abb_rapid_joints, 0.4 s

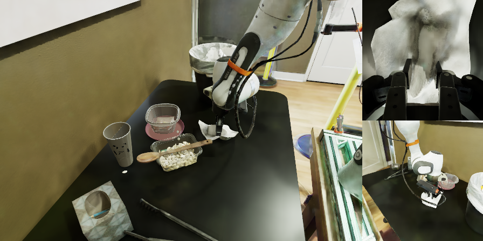R joints -10 35 -8 -129 14 164 -40, 493 -173 25, 0 0 -100, 18 -98 0, 32. Camera 356 563 654, 32 -73 -61, -93 -38 -4
MoveAbsJ [-9.6,35.0,-7.7,-129.1,13.6,164.0,-40.3], vmax, fine, tool0;
g_MoveTo 32.1;

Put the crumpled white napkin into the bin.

MoveAbsJ [-9.5,34.3,-7.8,-129.7,13.6,164.0,-40.2], vmax, fine, tool0;
g_MoveTo 0.2;
